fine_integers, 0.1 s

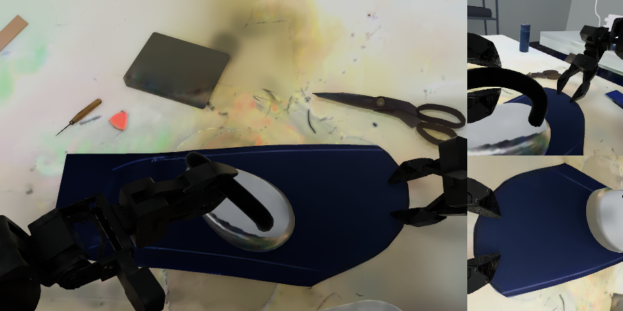R 380 -160 10, 2 65 -76, 100 -2 1, 51. L 360 106 176, 47 -75 -46, -41 28 -87, 29. Camera 157 -3 849, 34 14 -93, 4 -99 -14
38008,-16002,959,-18259,-18069,-6878,5108,36049,10623,17586,-9381,23556,-15123,2852

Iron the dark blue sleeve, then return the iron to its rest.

37837,-16231,560,-18379,-18004,-6714,5000,33758,5408,16941,-8460,24417,-15384,0
